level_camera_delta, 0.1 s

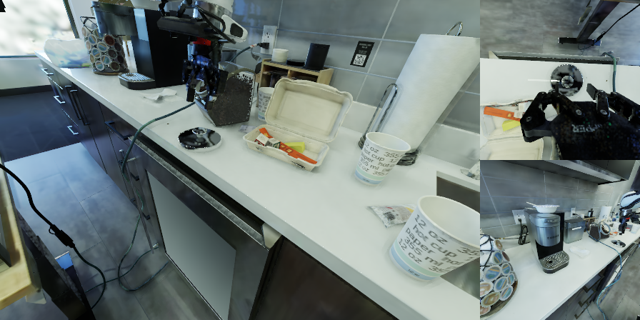R -97 183 529, -15 98 -16, -78 -1 63, 71. Camera 300, 5 56 83, 100 -9 0

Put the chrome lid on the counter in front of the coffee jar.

R499504496496498502501
